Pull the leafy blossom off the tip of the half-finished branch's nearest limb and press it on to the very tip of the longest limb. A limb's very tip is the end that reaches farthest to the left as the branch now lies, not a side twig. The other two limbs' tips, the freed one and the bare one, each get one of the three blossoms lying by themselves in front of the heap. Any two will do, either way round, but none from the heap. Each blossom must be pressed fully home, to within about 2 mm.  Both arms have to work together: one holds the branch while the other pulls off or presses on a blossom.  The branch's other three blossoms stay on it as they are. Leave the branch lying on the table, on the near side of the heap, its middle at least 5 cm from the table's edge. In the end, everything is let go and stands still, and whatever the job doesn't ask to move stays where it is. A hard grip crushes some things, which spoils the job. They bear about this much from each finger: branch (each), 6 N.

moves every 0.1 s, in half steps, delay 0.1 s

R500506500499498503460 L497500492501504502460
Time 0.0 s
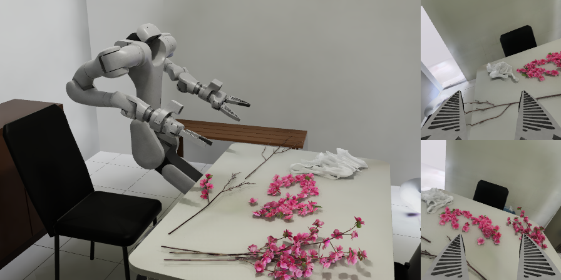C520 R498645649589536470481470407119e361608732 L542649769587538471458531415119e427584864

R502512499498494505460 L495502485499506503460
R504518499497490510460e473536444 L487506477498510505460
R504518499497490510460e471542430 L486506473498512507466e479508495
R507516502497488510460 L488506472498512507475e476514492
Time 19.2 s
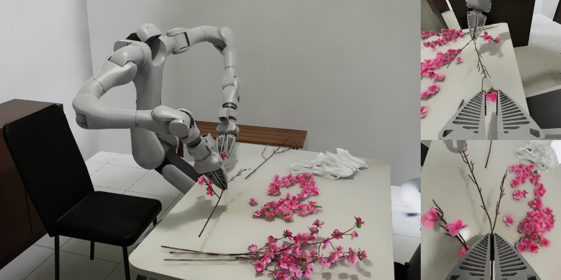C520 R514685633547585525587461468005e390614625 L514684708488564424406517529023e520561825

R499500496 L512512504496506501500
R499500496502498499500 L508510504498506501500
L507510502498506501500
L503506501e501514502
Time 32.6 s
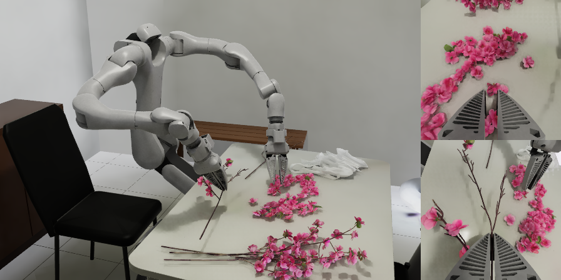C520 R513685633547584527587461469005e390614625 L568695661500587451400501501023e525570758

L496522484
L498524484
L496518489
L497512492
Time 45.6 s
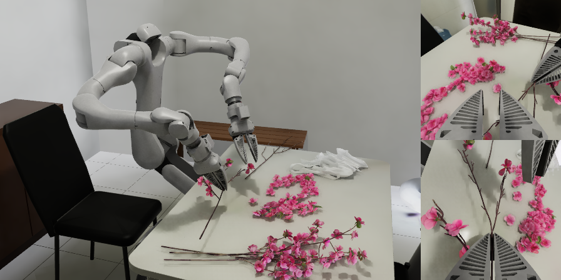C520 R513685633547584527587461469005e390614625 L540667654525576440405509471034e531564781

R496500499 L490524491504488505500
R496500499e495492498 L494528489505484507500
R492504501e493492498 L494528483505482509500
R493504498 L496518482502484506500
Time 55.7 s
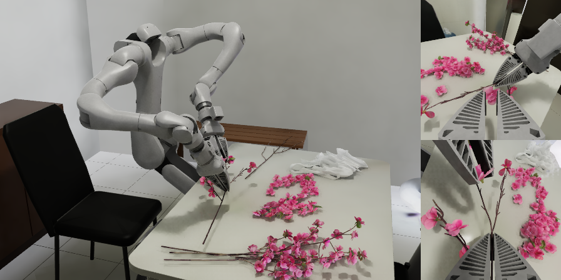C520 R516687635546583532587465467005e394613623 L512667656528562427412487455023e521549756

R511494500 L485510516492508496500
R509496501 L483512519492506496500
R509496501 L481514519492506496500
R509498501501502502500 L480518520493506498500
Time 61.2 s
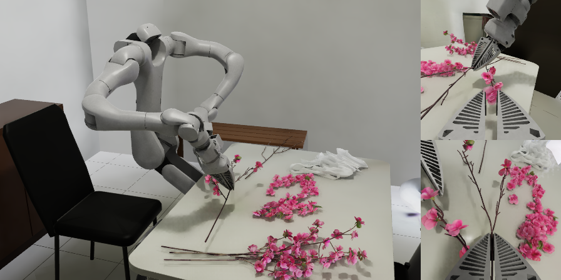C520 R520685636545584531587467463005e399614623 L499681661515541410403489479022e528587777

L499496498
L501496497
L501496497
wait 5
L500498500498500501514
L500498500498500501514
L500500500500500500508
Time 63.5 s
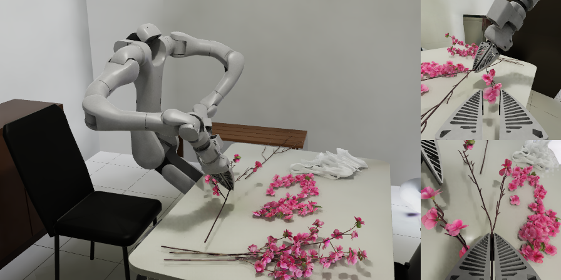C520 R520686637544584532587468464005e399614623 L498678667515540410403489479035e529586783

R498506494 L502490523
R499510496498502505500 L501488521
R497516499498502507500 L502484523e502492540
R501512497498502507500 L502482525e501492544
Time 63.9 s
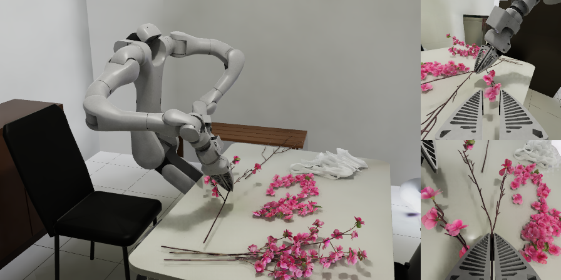C520 R519688638542585531588470464005e400615623 L497675671515540410403489479035e530584787

R499514498498502507500 L503484527
R501512496498504507500 L501484527
R500512494498502505500 L501484521
R502514495498502505500 L501484521
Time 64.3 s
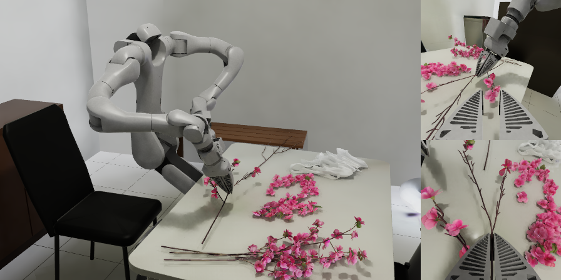C520 R518691639538587531589474464005e402616623 L497672676515540410403489479035e530581794

R501518496498502505500e511494494 L500484523e497492544
R501516496498504505500e511492494 L502482525e493492551
R500514489498504505500 L505482526
R502516493498502505500 L502484525
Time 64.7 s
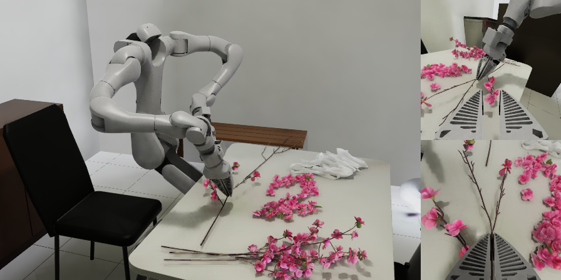C520 R518695640535589530590477463005e404616622 L497668680515540410403489479035e529579801

R502518493 L501482521
R504518492 L501482521e488490549
R501514491 L503488514e488498545
R502508493e502490493 L506498506
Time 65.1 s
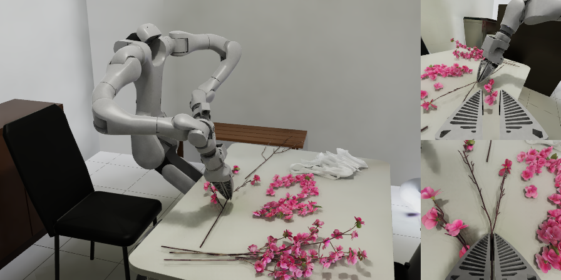C520 R518698640533589530590478463005e406617623 L496665685515540410403489479035e528577807

R502504493e501488491
R499502492
R497502492500502500521
R498502494500502500521
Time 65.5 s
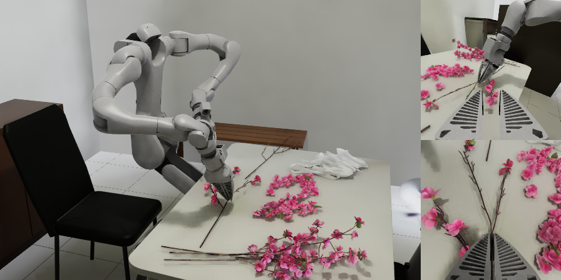C520 R518699640534589529590478463009e406616622 L497665685515540410403489479035e527577810

R498502494501500502512
R500500494
R501498496
hold
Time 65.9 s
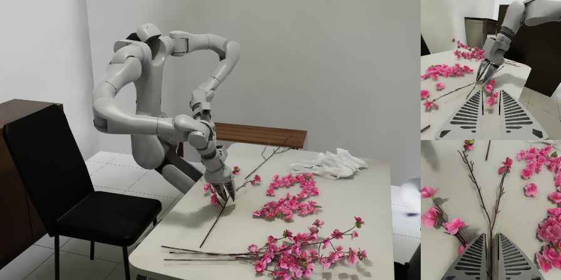C520 R518699639533589530590479463025e406616622 L497665685515540410403489479035e527577810

hold
R497494497
R494486494
R491476493
R489474493 Le493506517
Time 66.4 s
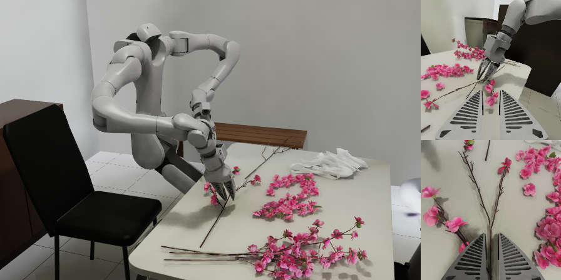C520 R518697638534589530590478463025e406615622 L497665685515540410403489479035e527577810

R489476493 Le492506520
R490478495
R490484497
R490486497
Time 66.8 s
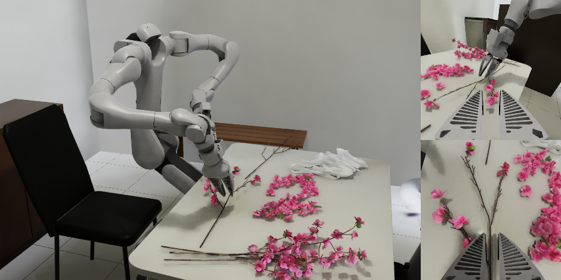C520 R516692636534589530590478463025e404612620 L497665685515541410403489479035e527578812

R490484497
R492484496
R490486497 Le493504515
R493486498 Le493506515
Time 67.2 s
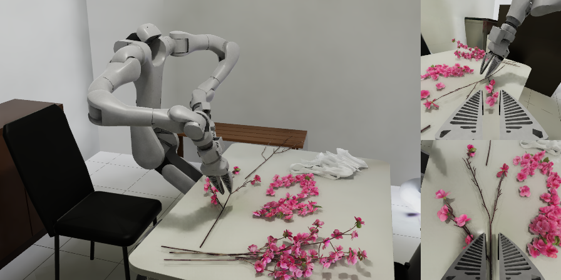C520 R515689635534589529590479462025e403609619 L497665685515540410403489479035e526578812

R493488498e494502502
R494488500e495506504
R492494503
R494494500
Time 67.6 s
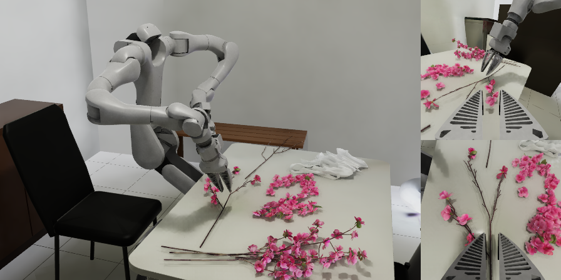C520 R514687635534589530590479463025e402609619 L497665685515540410403489479035e526579813

R496492499
R496492501
R496490499
R496490499
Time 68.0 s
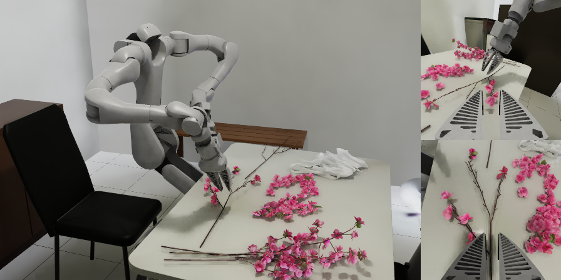C520 R513685634533590529590479463025e401608619 L497665685515540410403489479035e526579814

R494492500
R494490500
R496490499e497506503 Le495502510
R496492501e498508505 Le495504510
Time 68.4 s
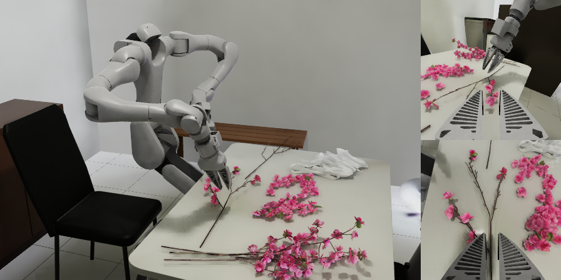C520 R513683633533590529590479463025e401607618 L497665685515540410403489479035e526579814

R497496503
hold
hold
hold
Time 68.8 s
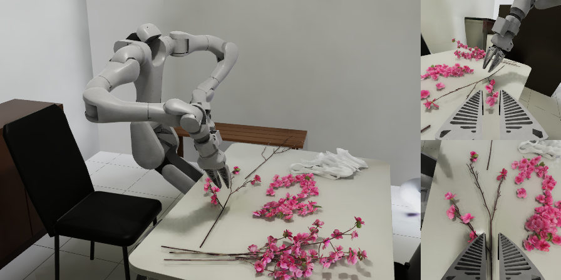C520 R512682633533589530590479463025e401607619 L497665685515540410403489479035e525579815

hold
hold
hold
hold
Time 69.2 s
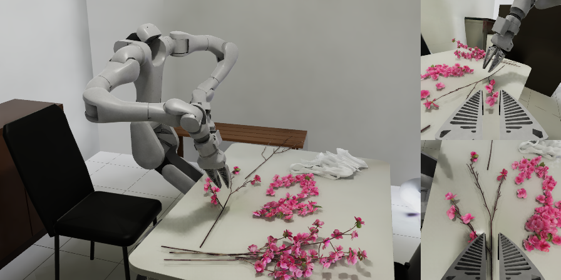C520 R512682634533589530590479463025e401607619 L497665685515540410403489479035e525579815

hold
hold
hold
hold
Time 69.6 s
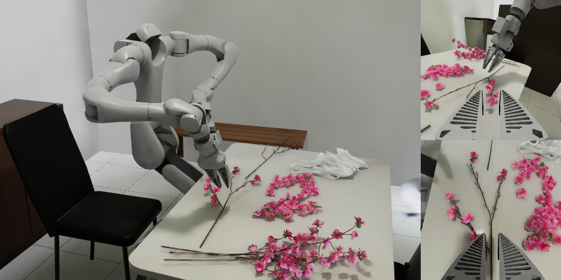C520 R512682633533589530590479463025e401607619 L497665685515540410403489479035e525579815

hold
hold
hold
hold
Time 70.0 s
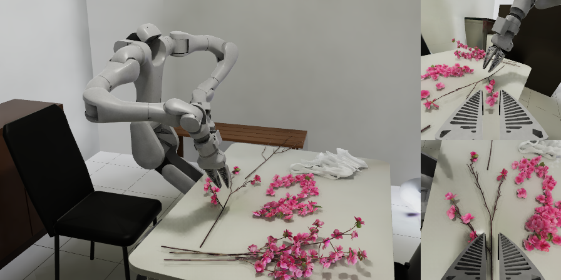C520 R512682633533589530590479463025e401607619 L497665685515540410403489479035e525579815

done
